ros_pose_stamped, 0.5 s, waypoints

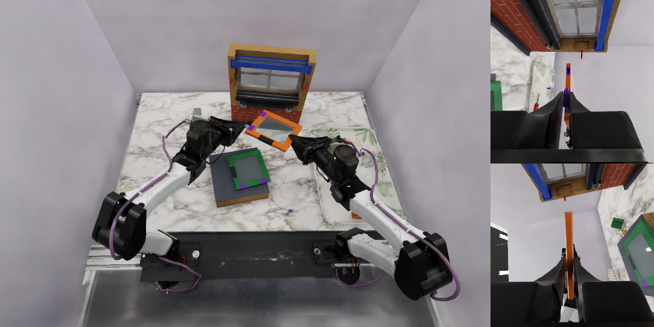R 317 -123 259, 88 47 -10, -15 8 -98, 10. L 375 48 266, 83 -53 -16, 10 -15 98, 9. Camera -167 47 949, 50 -1 -87, -2 -100 0
right_pose: {position: {x: 0.3173, y: -0.1234, z: 0.2589}, orientation: {x: -0.609, y: 0.424, z: -0.302, w: 0.599}}
right_gripper: {position: 0.0098}
left_pose: {position: {x: 0.3749, y: 0.0482, z: 0.2658}, orientation: {x: 0.683, y: 0.341, z: 0.333, w: 0.554}}
left_gripper: {position: 0.0092}

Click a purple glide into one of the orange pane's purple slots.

right_pose: {position: {x: 0.3175, y: -0.1236, z: 0.2589}, orientation: {x: -0.609, y: 0.424, z: -0.302, w: 0.599}}
right_gripper: {position: 0.0000}
left_pose: {position: {x: 0.3743, y: 0.0488, z: 0.2623}, orientation: {x: 0.684, y: 0.343, z: 0.331, w: 0.552}}
left_gripper: {position: 0.0000}
